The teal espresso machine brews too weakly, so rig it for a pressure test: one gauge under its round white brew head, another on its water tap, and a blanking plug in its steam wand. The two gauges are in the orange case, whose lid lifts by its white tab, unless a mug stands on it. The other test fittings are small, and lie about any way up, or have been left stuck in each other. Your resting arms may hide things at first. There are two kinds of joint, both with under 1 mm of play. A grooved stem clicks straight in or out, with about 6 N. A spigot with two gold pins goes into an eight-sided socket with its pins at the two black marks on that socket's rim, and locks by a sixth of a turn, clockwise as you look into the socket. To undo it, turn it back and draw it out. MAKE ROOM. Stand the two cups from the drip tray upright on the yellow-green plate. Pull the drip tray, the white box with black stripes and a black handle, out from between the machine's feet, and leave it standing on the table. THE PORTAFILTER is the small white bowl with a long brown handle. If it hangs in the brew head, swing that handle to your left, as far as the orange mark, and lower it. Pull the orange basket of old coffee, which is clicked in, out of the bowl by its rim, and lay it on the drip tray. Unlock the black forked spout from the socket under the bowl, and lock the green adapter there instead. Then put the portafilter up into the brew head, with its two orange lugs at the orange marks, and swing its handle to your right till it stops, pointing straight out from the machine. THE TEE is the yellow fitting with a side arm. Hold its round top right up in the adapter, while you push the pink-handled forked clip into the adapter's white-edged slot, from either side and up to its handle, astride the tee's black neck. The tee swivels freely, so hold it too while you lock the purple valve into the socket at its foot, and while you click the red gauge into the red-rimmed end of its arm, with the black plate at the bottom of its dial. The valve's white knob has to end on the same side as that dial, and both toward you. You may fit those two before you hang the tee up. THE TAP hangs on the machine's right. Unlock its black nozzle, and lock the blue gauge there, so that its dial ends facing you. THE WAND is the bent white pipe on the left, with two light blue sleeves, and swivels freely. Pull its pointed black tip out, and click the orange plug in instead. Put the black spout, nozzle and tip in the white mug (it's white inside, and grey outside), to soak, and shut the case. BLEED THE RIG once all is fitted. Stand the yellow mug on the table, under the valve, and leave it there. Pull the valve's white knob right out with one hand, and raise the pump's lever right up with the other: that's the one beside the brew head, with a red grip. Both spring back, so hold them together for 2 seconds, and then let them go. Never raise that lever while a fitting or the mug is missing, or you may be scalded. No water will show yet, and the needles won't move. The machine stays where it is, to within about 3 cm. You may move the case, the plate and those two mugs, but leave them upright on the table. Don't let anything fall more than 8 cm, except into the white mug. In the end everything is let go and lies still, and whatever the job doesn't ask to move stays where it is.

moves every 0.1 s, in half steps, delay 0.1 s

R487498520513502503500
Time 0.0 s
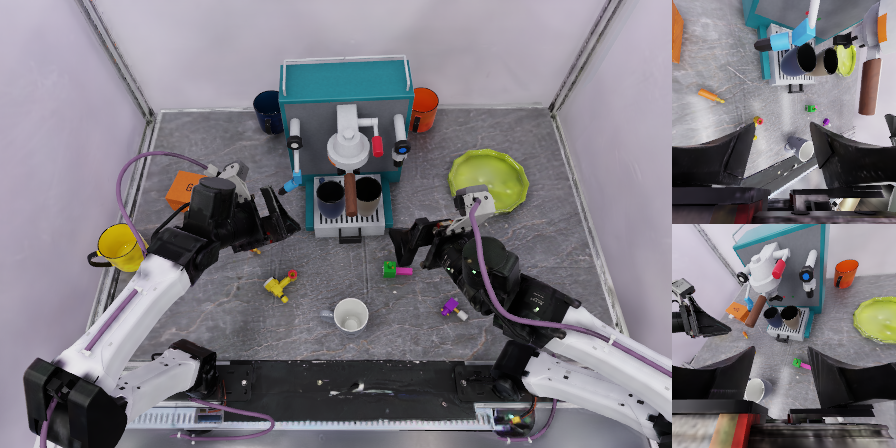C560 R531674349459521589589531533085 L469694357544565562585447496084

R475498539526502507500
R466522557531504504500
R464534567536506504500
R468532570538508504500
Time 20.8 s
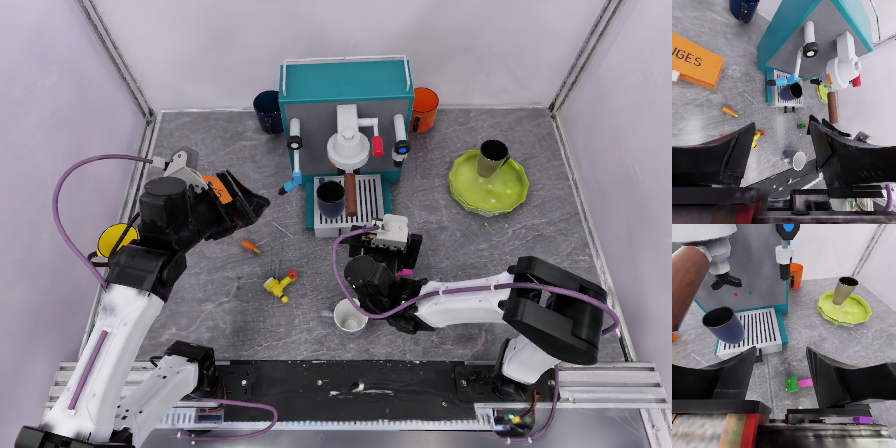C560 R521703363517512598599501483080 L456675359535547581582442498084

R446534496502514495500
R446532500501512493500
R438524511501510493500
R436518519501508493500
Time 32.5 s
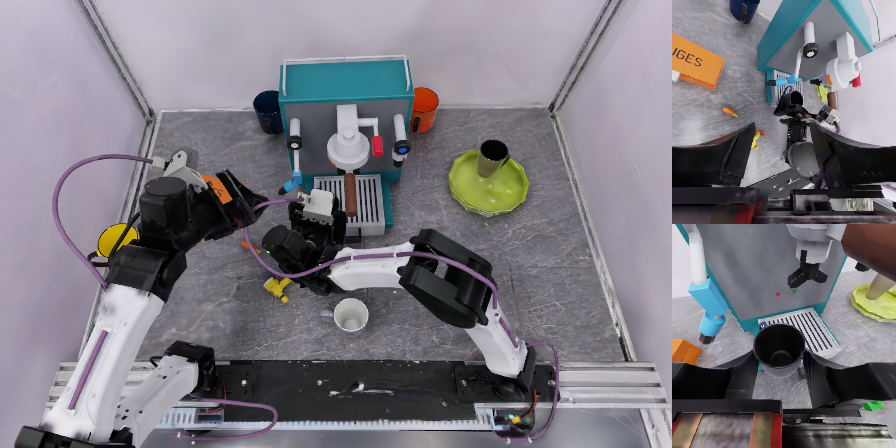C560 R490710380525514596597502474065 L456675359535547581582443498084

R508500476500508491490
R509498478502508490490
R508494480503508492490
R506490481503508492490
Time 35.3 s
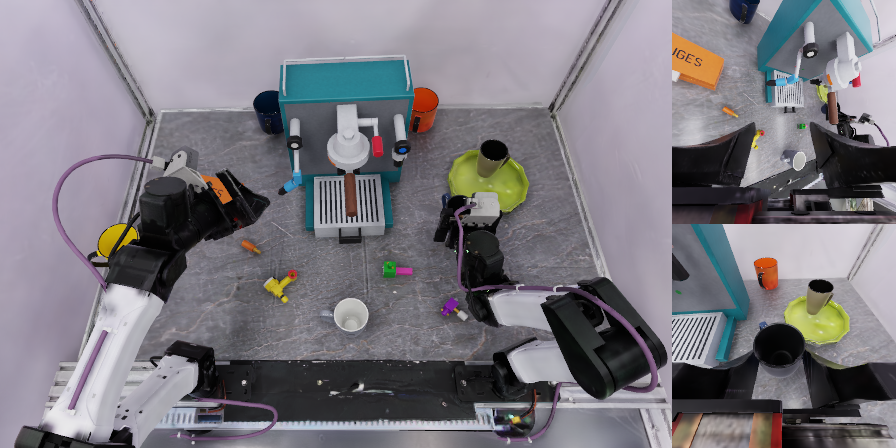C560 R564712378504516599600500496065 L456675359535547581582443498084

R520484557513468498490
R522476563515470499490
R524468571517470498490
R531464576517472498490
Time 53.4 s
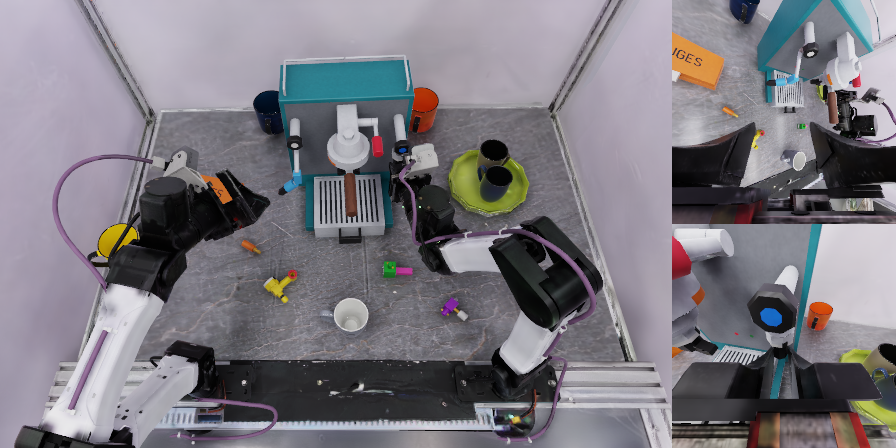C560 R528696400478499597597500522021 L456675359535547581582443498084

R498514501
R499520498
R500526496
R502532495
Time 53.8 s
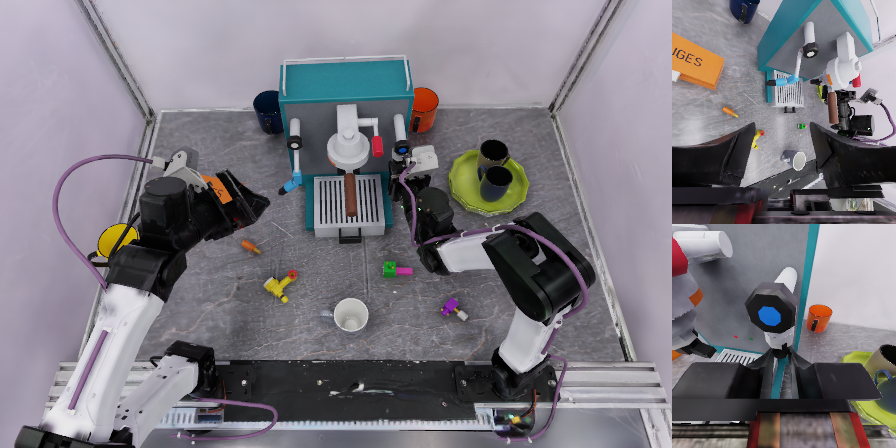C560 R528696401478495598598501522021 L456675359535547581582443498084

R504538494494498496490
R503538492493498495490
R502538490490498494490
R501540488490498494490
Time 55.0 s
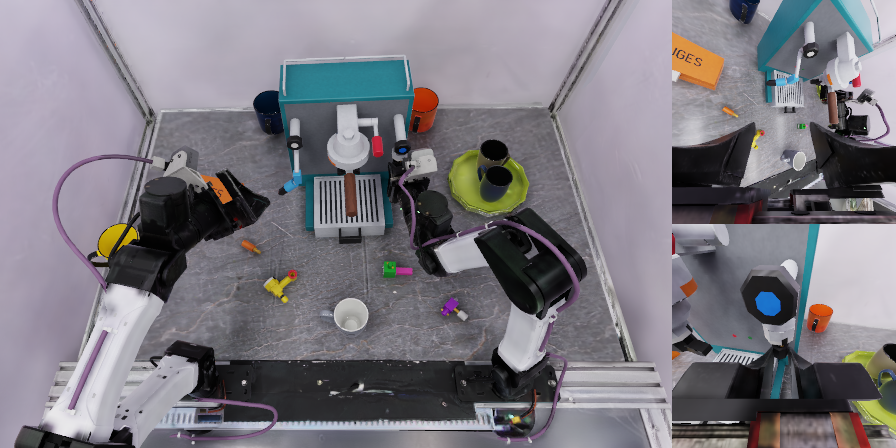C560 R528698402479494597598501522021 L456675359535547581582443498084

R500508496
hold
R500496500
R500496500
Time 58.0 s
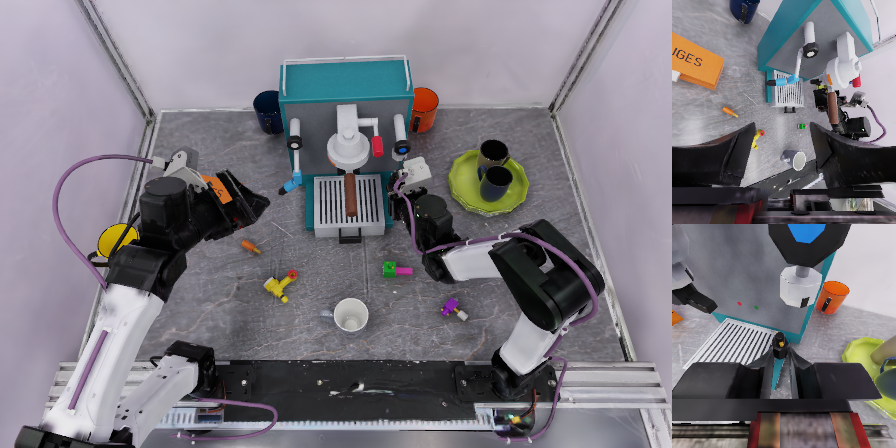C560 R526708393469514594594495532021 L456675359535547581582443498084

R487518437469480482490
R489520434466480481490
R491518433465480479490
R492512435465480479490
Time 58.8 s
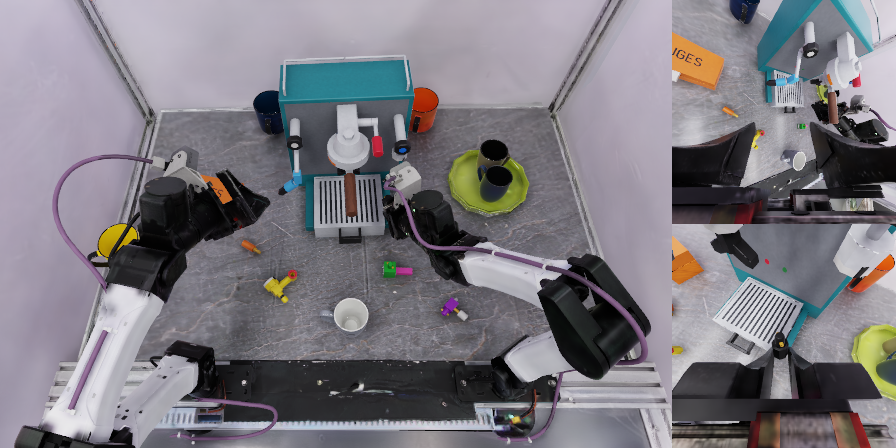C560 R523710378457543579586493551021 L456675359535547581582443498084

R492480435470480479490
R496480433469480478490
R497478432469480478490
R497474432470480479490
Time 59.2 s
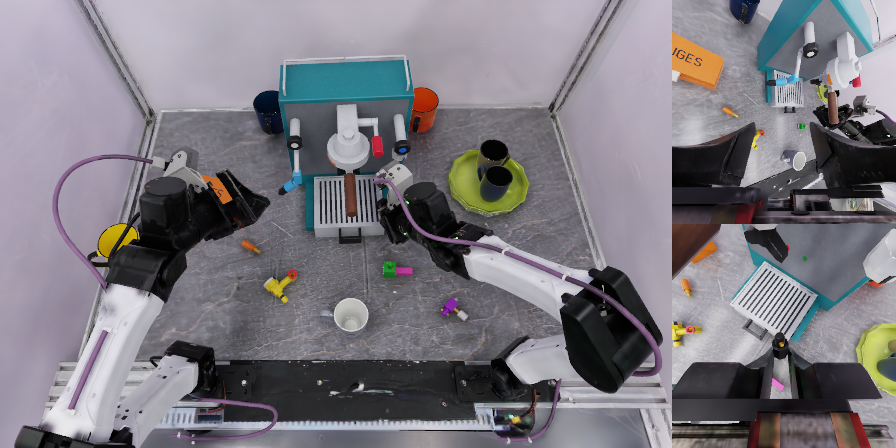C560 R521707371454556569581494559021 L456675359535547581582443498084

R500474428470480479490
R503474425469478478490
R503470420468478476490
R504470420468478476490
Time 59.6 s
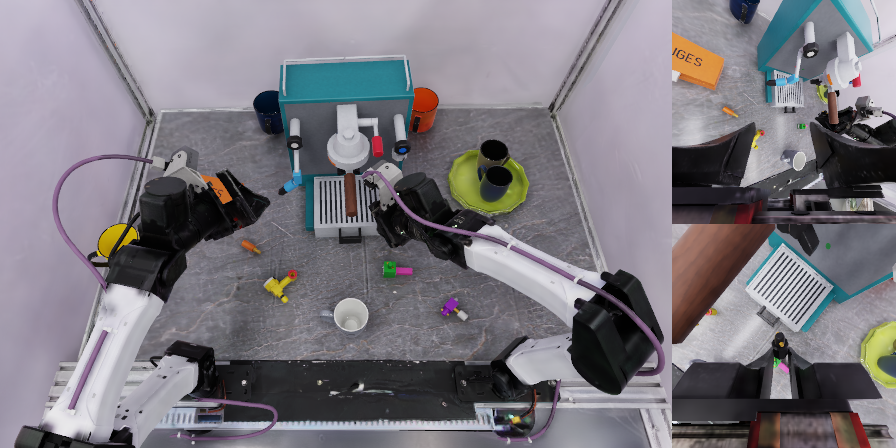C560 R518703364453568557575496566021 L456675359535547581582443498084

R505474417465478475490
R506484414462480472490
R509494411460480469490
R509498406456480466490
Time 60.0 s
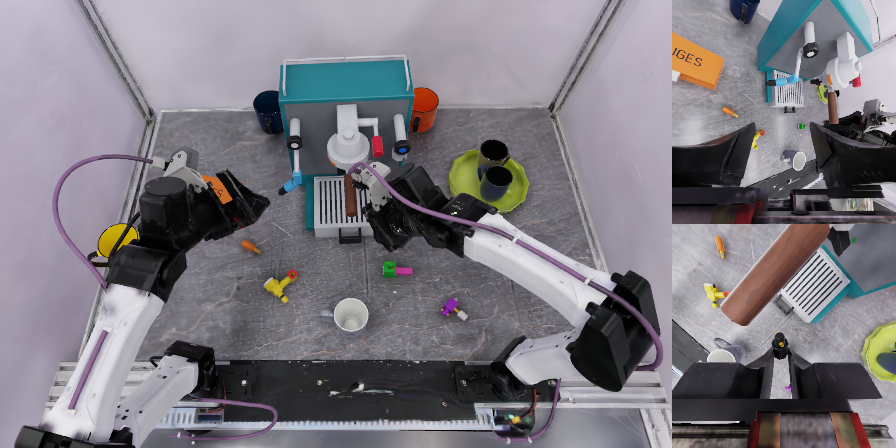C560 R516697356454577544568499573021 L456675359535547581582443498084

R509498397455480464490
R508498391453480463490
R506506383449480461490
R504512377448480459490
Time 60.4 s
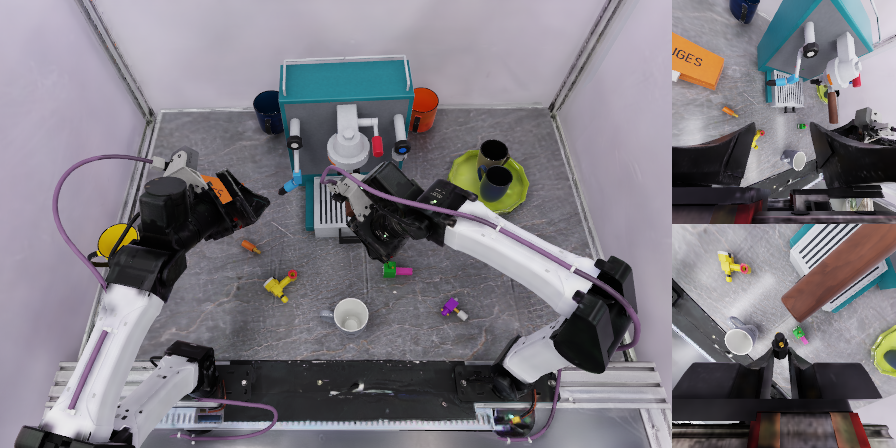C560 R512696345461588525560504580021 L456675359535547581582443498084

R498528376448482459490
R495540375450484458490
R497552383455486460490
R498556394459488462490
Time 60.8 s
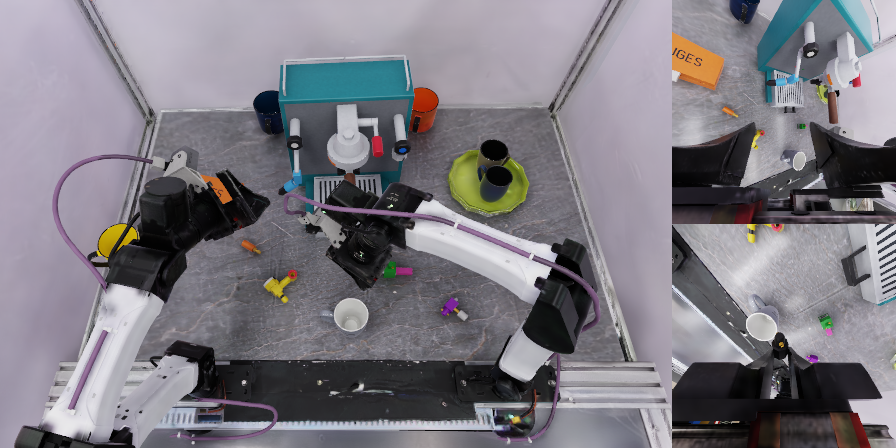C560 R507702330474597502551512585021 L456675359535547581582443498084

R506544419469492469490
R510530439477496476490
R516508461485498483490
R520494472489500487490
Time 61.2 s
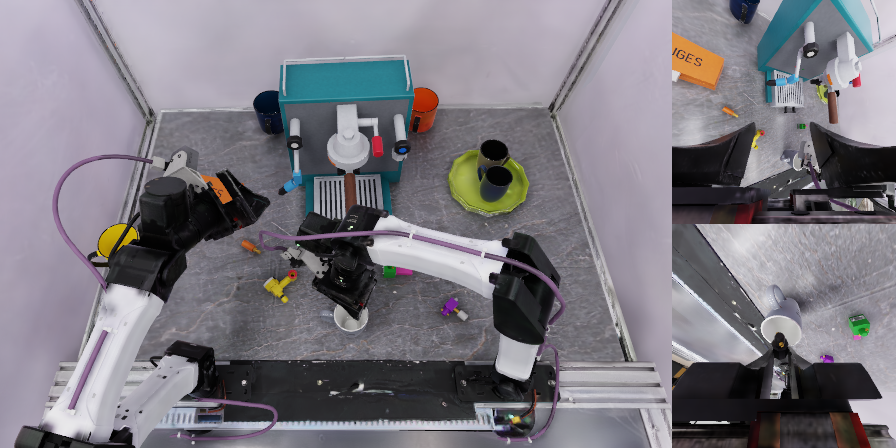C560 R504711320486598489547517586021 L456675359535547581582443498084

R521490479493500490490
R521488480493502490490
R521490480493502490490
R523488479493502490490
R522490482493500490490
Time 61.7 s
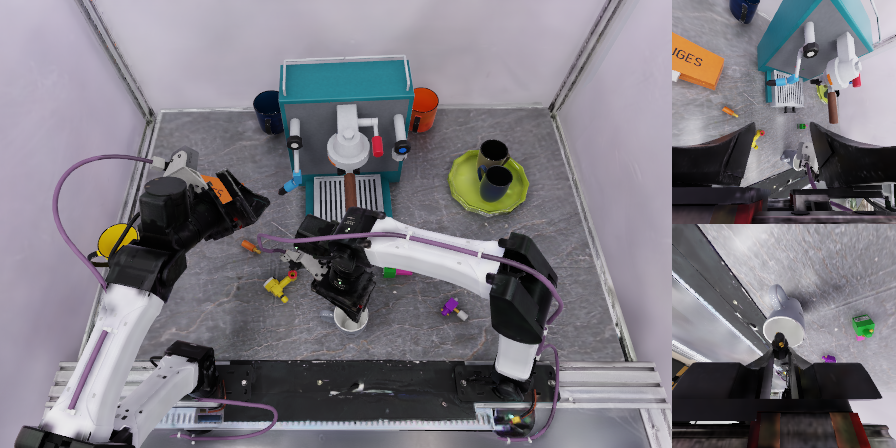C560 R504712319487598488548517586021 L456675359535547581582442498084

R520490486496500491490
R513490491496500493490
R507492496
R502496499
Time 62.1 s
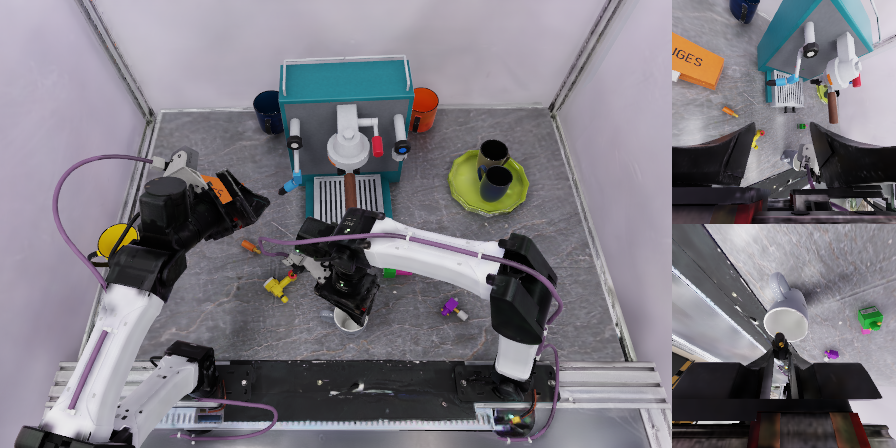C560 R506711317491598485549517586021 L456675359535547581582443498084

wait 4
R501508502
R500514500
R502520499
R504524498
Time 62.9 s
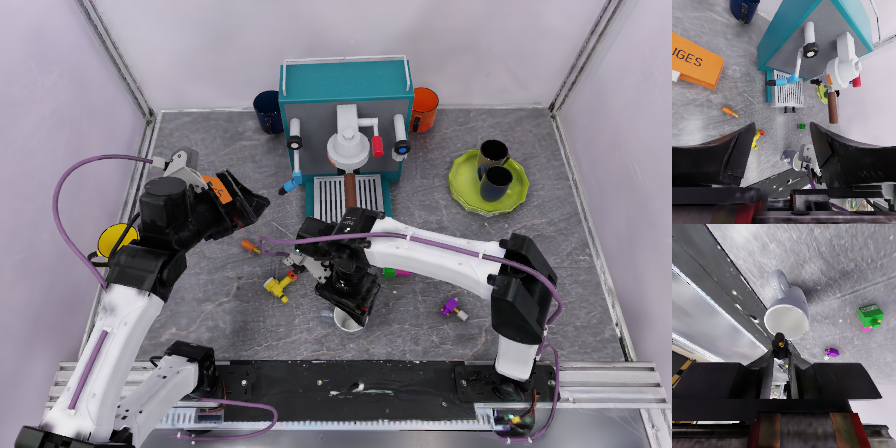C560 R507710316492598485549517586021 L456675359535547581582443498084

R505524497
R500518500
R498512501
R496510502
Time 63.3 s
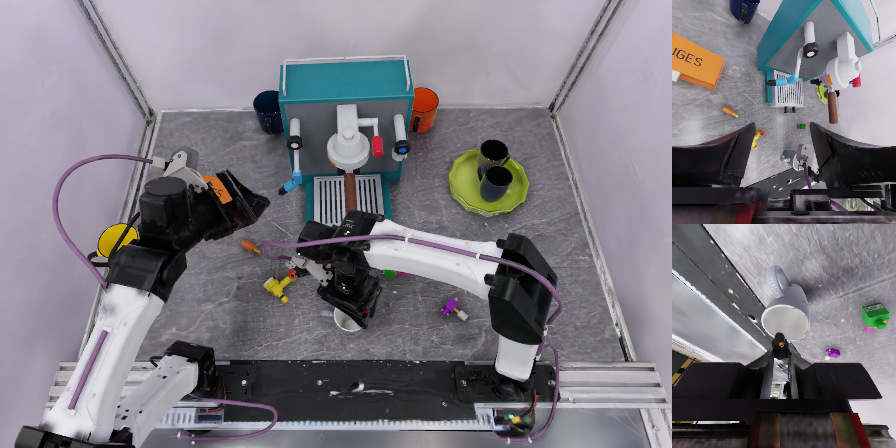C560 R508712316493598484549517585021 L456675359535547581582442498084

R498510501
R500508500
R500506500
hold
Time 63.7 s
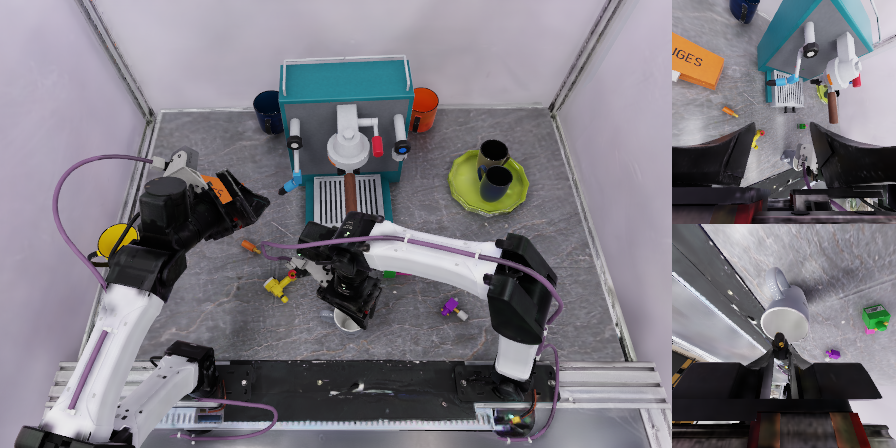C560 R508713316493598484549517585021 L456675359535547581582442498084

hold
hold
hold
hold
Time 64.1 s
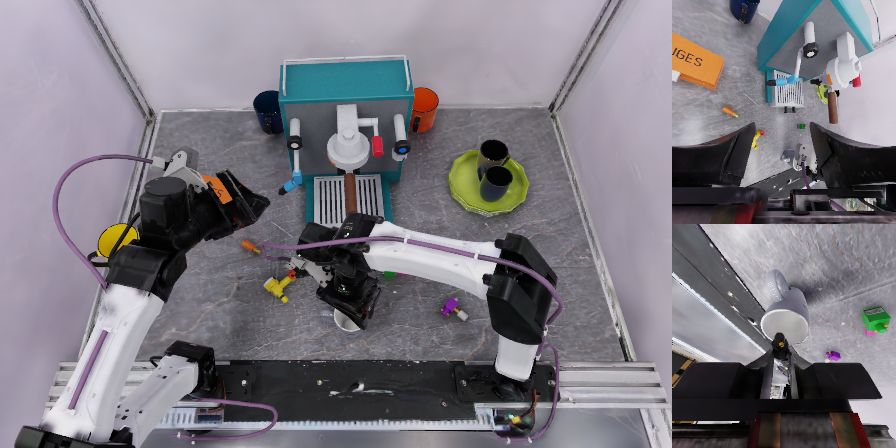C560 R507714316492598484549517585021 L456675359535547581582442498084

hold
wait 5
R503500501500500500514
R503500501500500500514
R503502501500500500513
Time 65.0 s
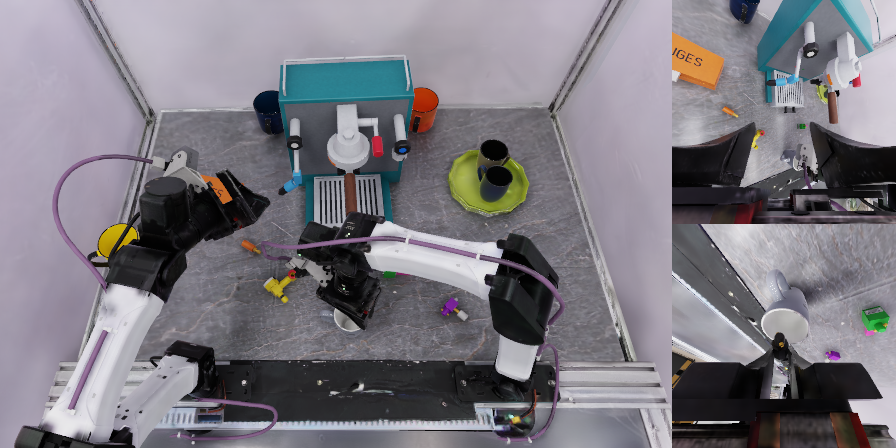C560 R507713316492598485549517586021 L456675359535547581582442498084

R501500502
hold
hold
hold
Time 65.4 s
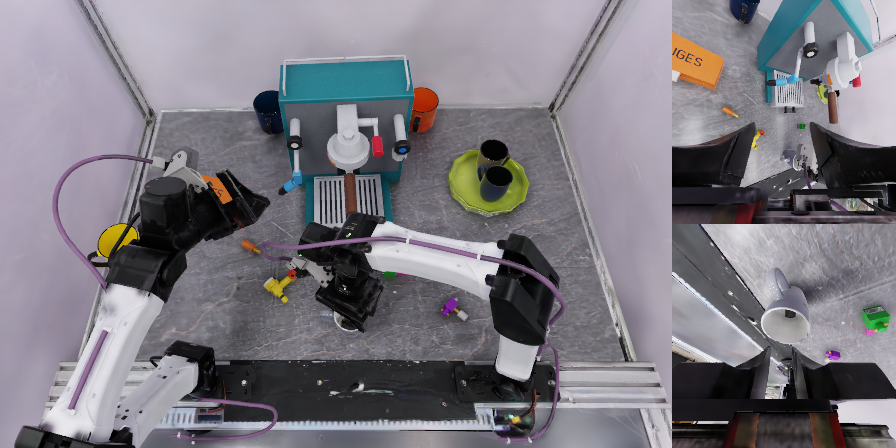C560 R508713316492598485549517586033 L456675359535547581582442498084

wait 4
R495482512507506501500 L513494516524520504460
R488464521512510501500 L526486530548540507460
R463454561530526512500 L529502539564552513461
R438448600547538523500 L529506539572558515488
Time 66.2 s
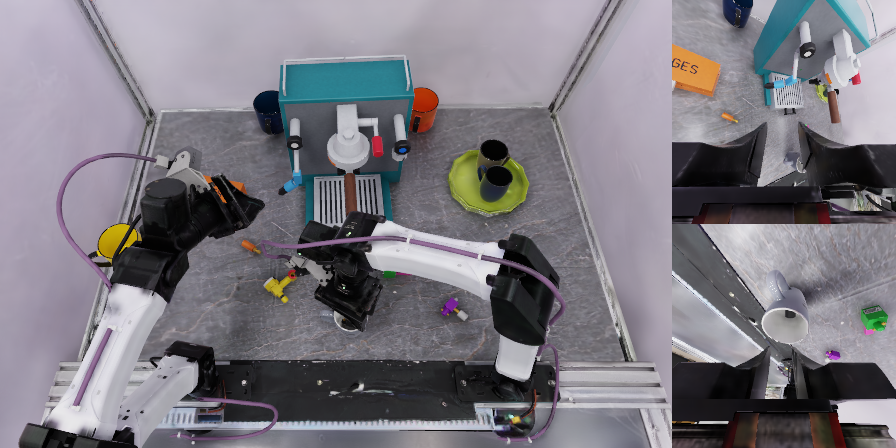C560 R506712317490599487550516585033 L457678362540542581582444488044

R431454617557546525500 L528506538575558516493
R426454629562550529500 L530504537573558517500
R420452630563550531500 L529504535571556516500
R417452629561550532500 L527510531569554517500
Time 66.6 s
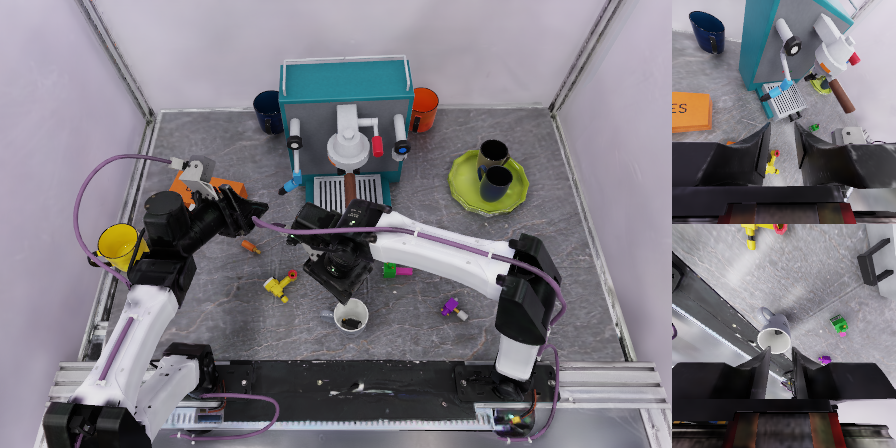C560 R498706330480597511563504578033 L459685367557524579578456456035

R417450629561550532500 L521514525565550514500
R417452629559550533500 L519514520564548515500
R419460628557548529500 L516510519558544513500
R421468624556548528500 L514512515551538513500
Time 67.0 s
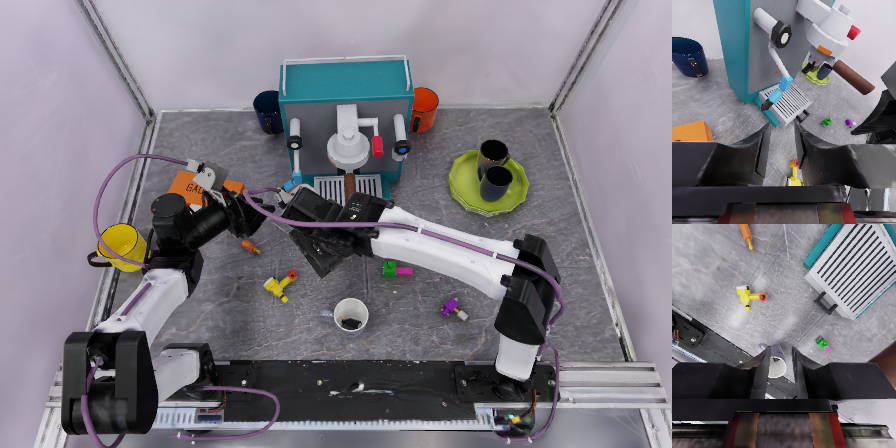C560 R488698344472587540577496564033 L461693372572513569569471434035

R428468621554546527500 L512512510543534510500
R436464617555546529500 L512514505536528509500
R442458612555544529500 L508512503531524509500
R446454612555544530500 L506512504526522507500
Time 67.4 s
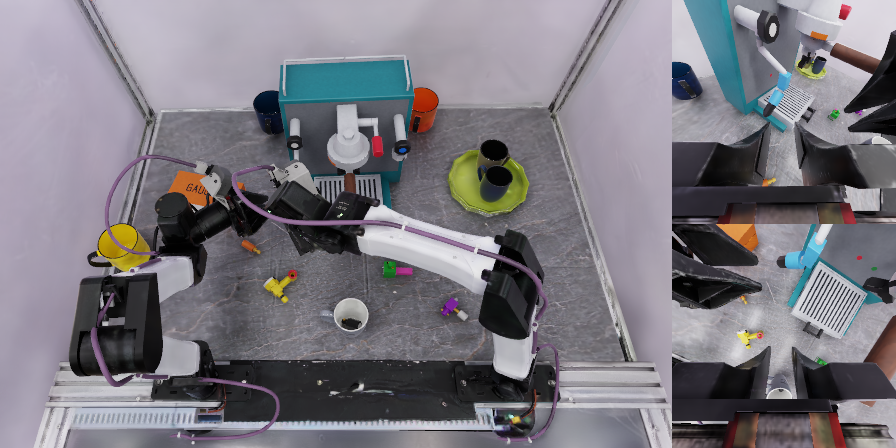C560 R481695358473574562588492548033 L463698376580506559559484421035

R454456606553542530500 L504508503523518506500
R462460599550540529500 L503508505521516505500
R473468585541534524500 L503502505522516504500
R482476572534530519500 L502498508522516504500
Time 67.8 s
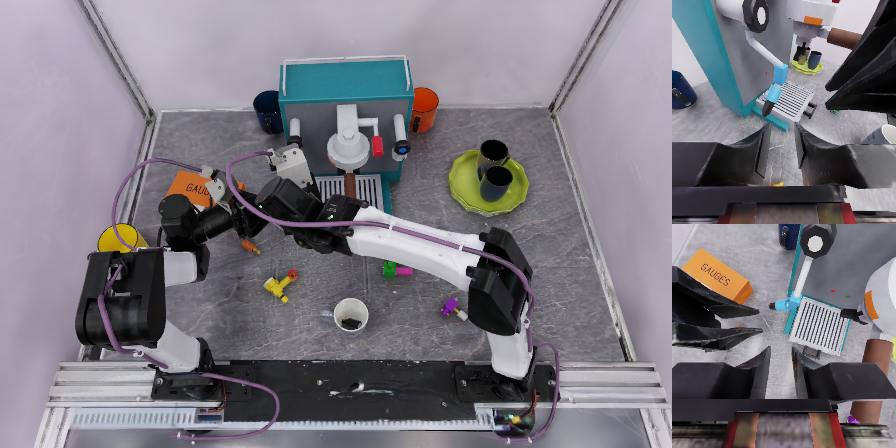C560 R476691370476556579594494533033 L463702376585504553553490416035

R490486556527526513500 L501498511521514505500
R497494553523524511500 L502494513521514505500
R501498551521522510500 L500494513521512505500
R503500550520522508500 L500498513518512504500
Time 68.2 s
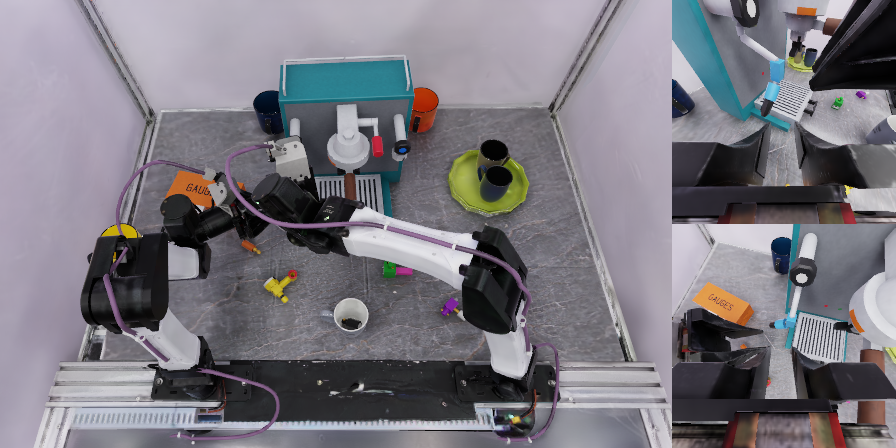C560 R474688375478547586596497526033 L464704377587502549549495413035

R505506547519520506500 L497500513513508503500
R504510545519520506500 L496496511508504503500
R507516541515518504500 L495492507507502501500
R508516538514518502500 L496490506505502502500
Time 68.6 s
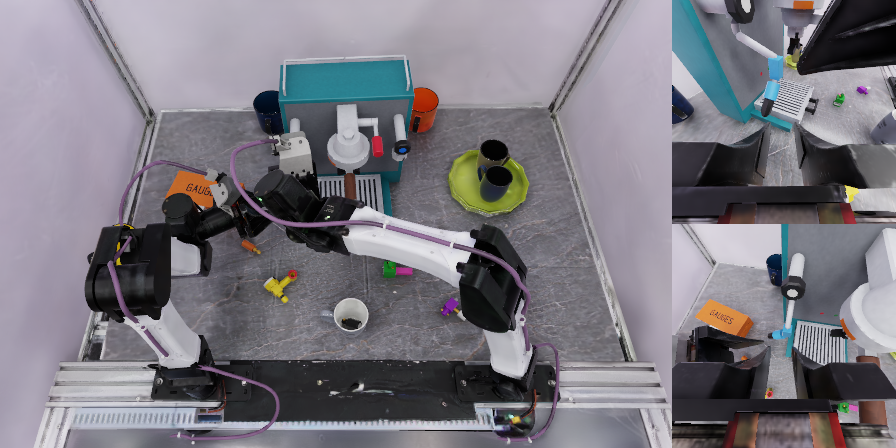C560 R474685379481540590598501520033 L464706378589501545545499411035

R507516532511514499500 L496490506505502502500
R506518526510512497500 L496492506
R504520522507510496500 L496492506
R504522521507510496500 L496494506
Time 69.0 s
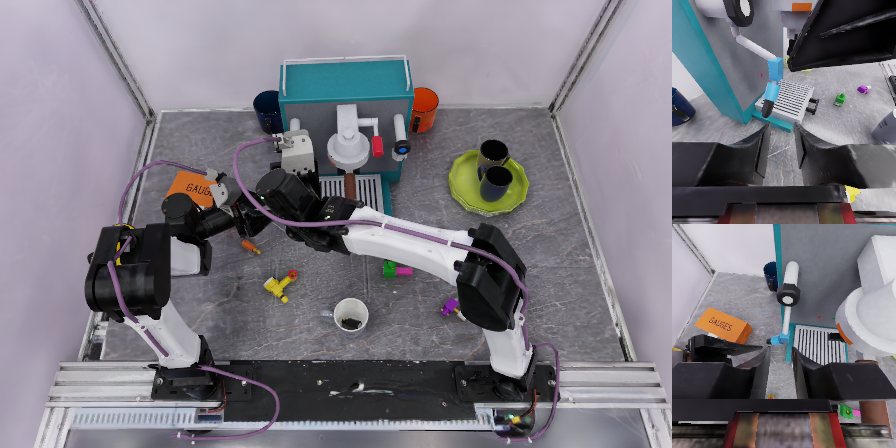C560 R475685381483536592599502517033 L464705378589501545545501411035

R503522519504510496500 L497498504
R504522518504510496500
R505522515503508496500
R504508512504506498500
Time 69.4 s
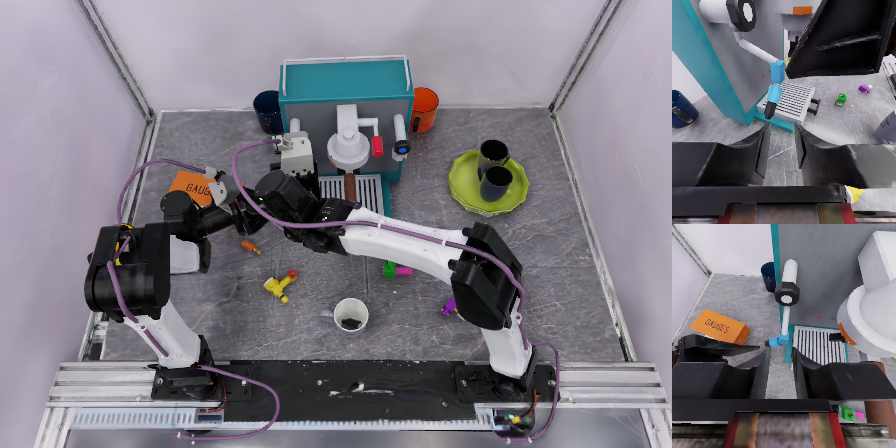C560 R475687383486535592599501515033 L464704379590501544544502410035

R503496505
R501492502
R499496498
hold
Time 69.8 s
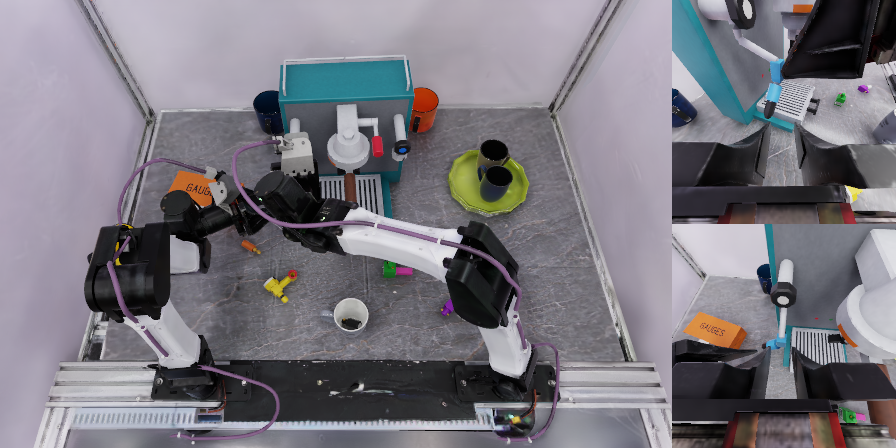C560 R475688384489534593599500512033 L464705379590501544544501410035

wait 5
R496502506
R496506518498496501500
R493508526
R490512534
R486512538
R481506538500496504500
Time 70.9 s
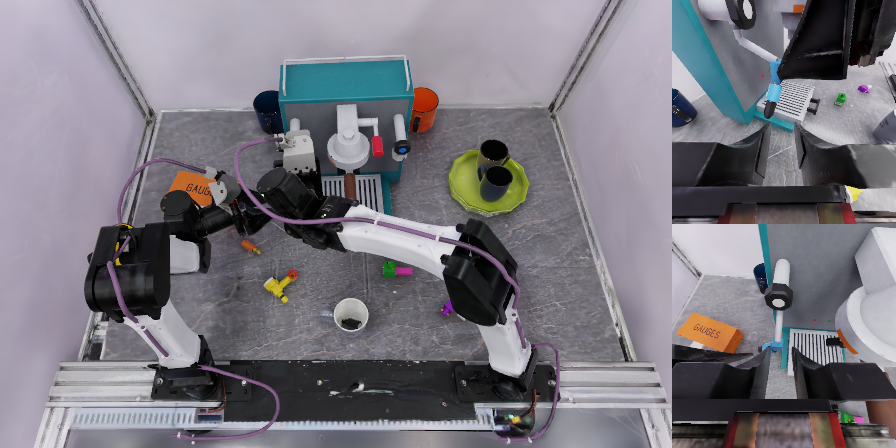C560 R476689386490534593599499511033 L464705379590501544544501410035

R491496527501496506491
R501488515502496508491
R502488508502494508493
R509490504501494506500
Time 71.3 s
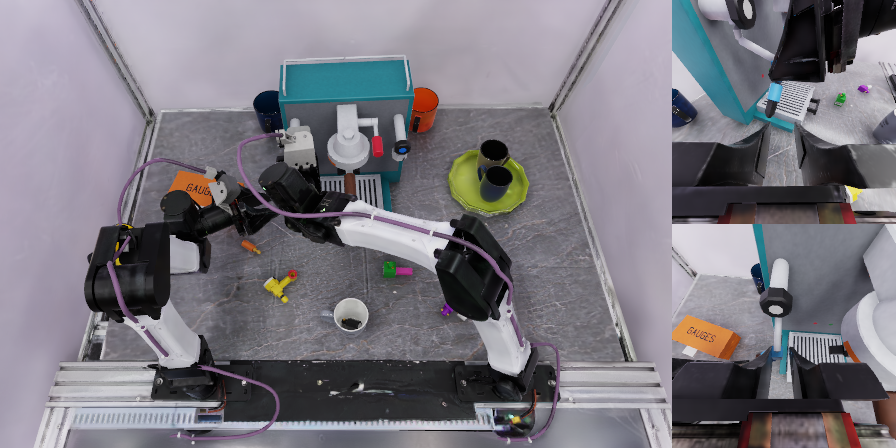C560 R477692391490535593599498511025 L464705379590501544544501410035

R513484503501496506500
R520484504500496504500
R517484503
R522484504
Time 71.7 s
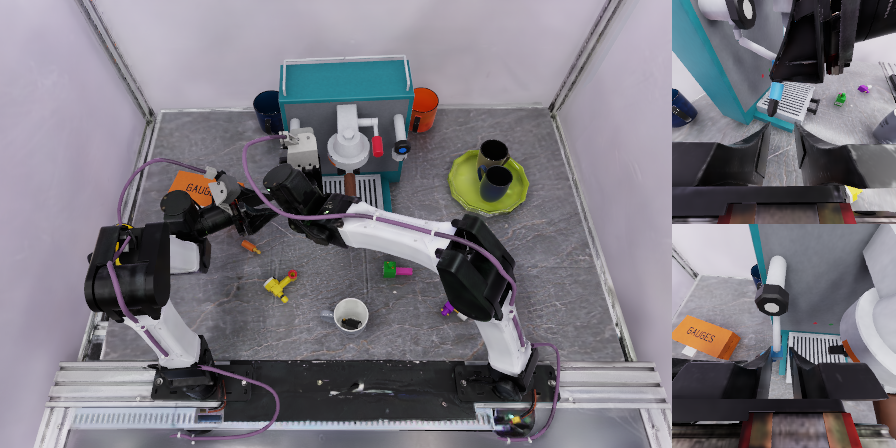C560 R477692391489534593599500512025 L464705379590501544544501410035

R525486505
R528486506
R526486507498500501500
R519486506
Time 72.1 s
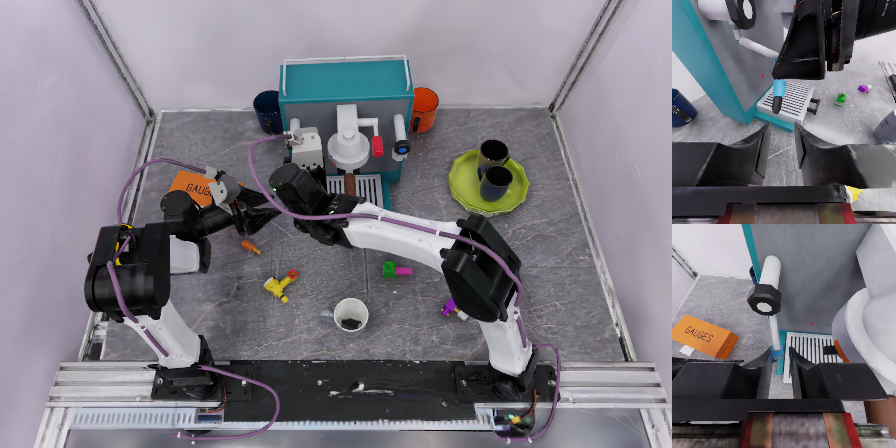C560 R479692391489534593599500512025 L464705379590501544544501410035

R516486505
R516486505
R516486505
R516486505
R513486504
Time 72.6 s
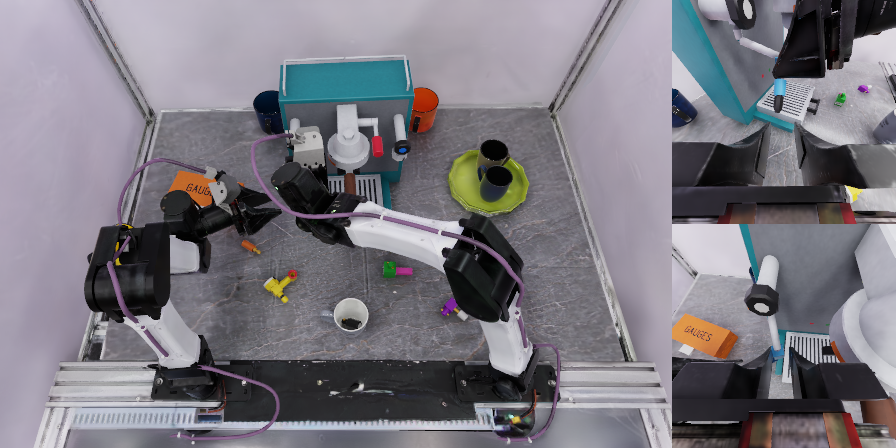C560 R480692391488535593599499513025 L464705379590501544544501410035

R507486501
R501488497
R501488497
R501488497
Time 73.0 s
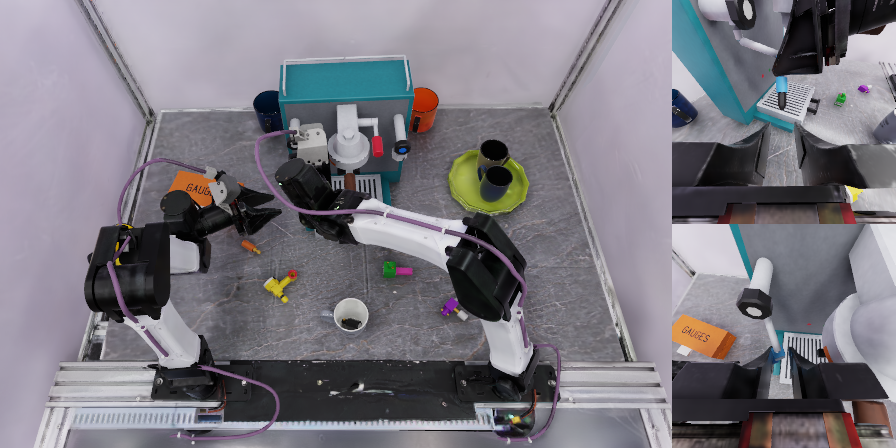C560 R481692392488535593599500513025 L464705379590501544544501410035

R501490497
R502490499
R502492499
R502492499
R502492499
R502492499
R502494499
hold
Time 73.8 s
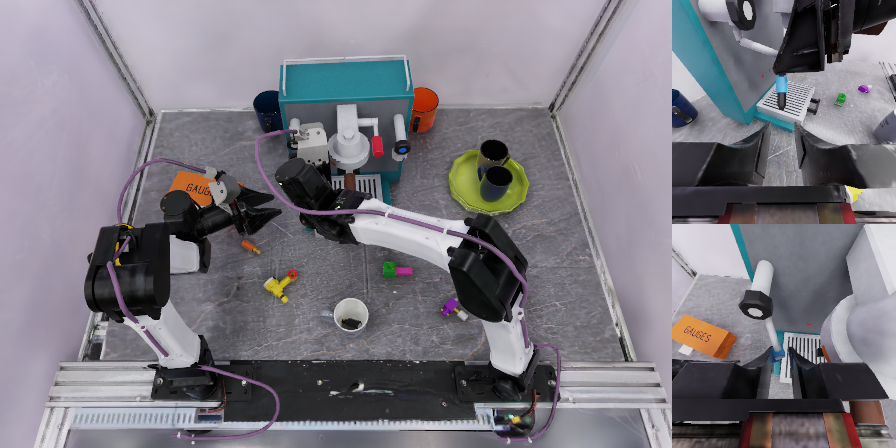C560 R481691392488535593599500513025 L464704379590501544544501410035

hold
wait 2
L511500508500498500495
L521500516500496500495
L533500521
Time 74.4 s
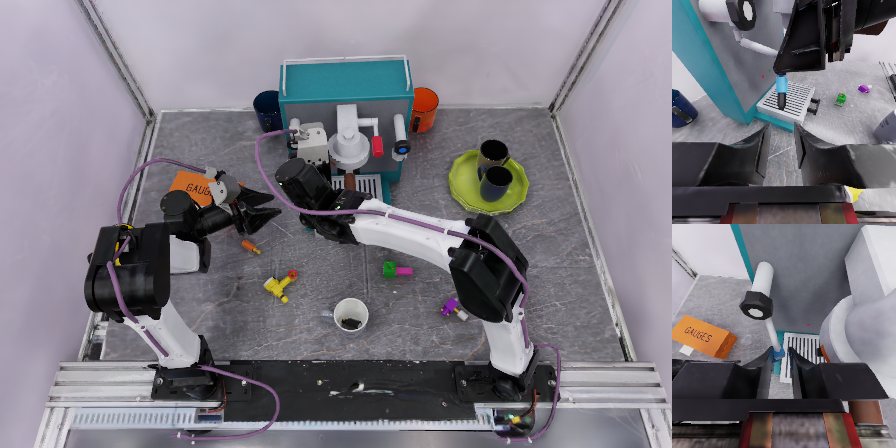C560 R482691391488535593599500513025 L464704379590501544544501410034

L538504523500500500500
L541510524
L539518525
L538524521491498500500
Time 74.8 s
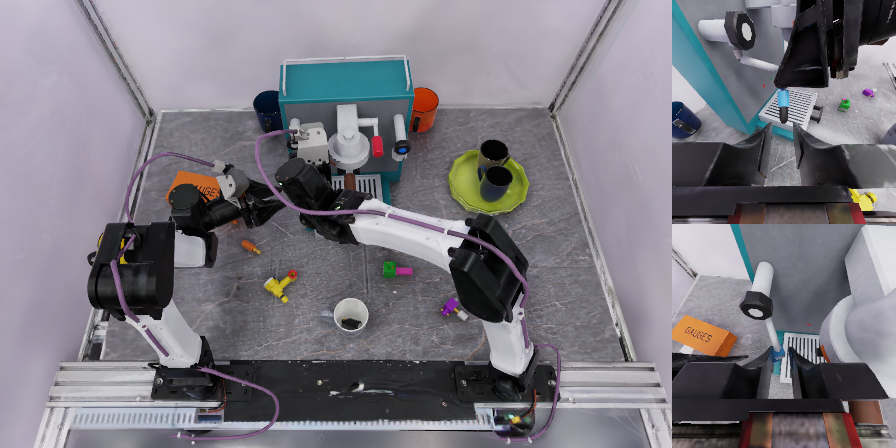C560 R482691391488535593599500513025 L469701382590499544544505410031

L537524520491498500500
L533524517491498500500
L532526515491500500500
L524530508489500501500
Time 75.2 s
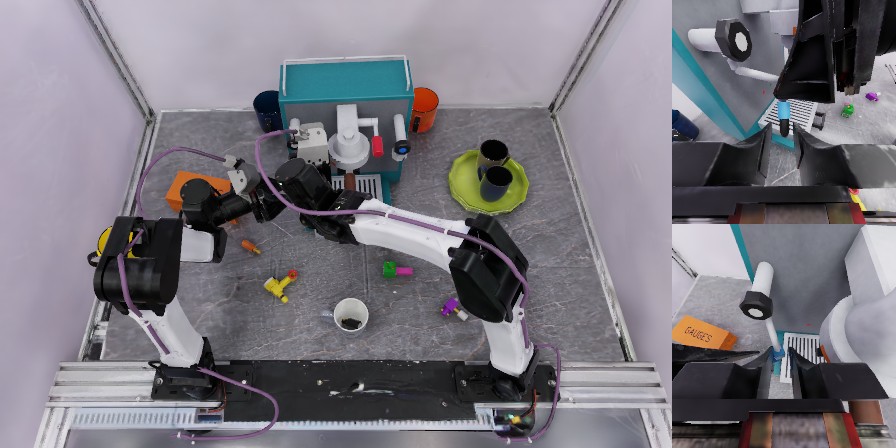C560 R482691391488535593599500513025 L474700385590498543543507410031

L516530505489500501500
L508528503489498501500
L506528504489498501500
L507530501489500501500
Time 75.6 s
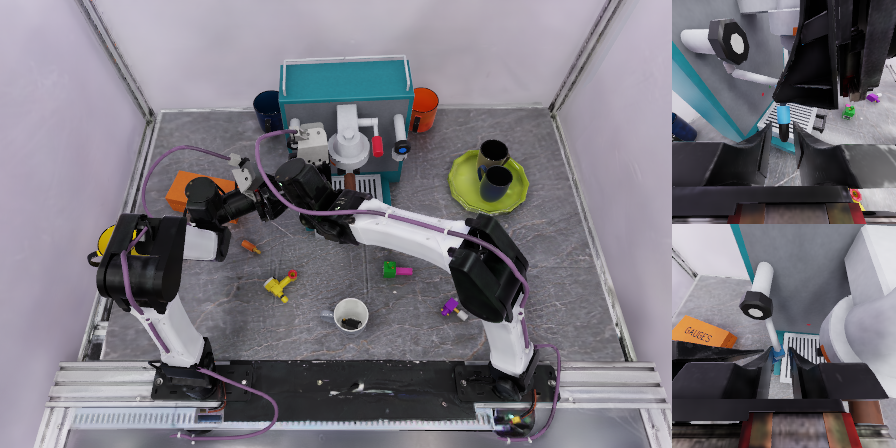C560 R482691391488535593599500513025 L475701386590498543543507410031

L507528501489500501500
L507526501489500501500
L504518500494500501500
L502508499
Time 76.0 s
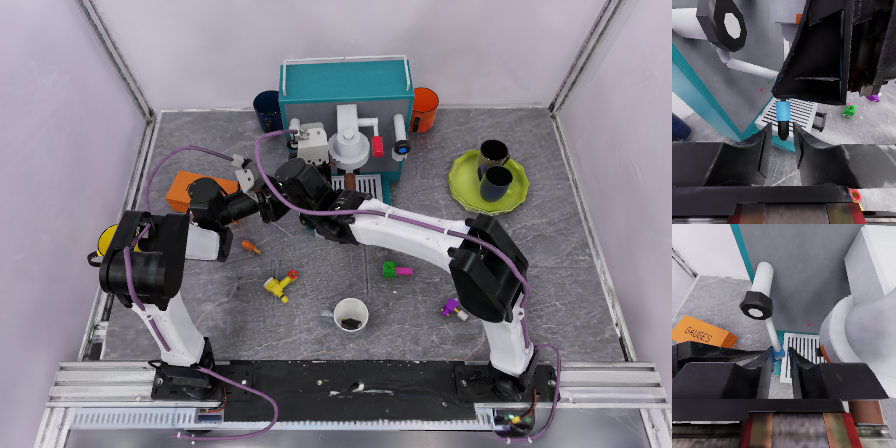C560 R482691391488535593599500513025 L476704386590500543543503410031

hold
hold
hold
L500498500500500500470
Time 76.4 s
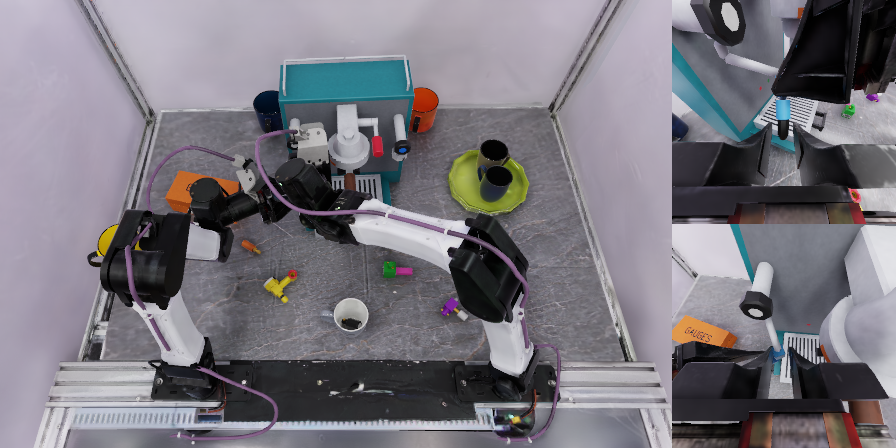C560 R482691391488535593599500513025 L476704386590501544544502410031

L500498500500500500470
L500498500500500500481
L499498503500498500486
L499500503500498500486
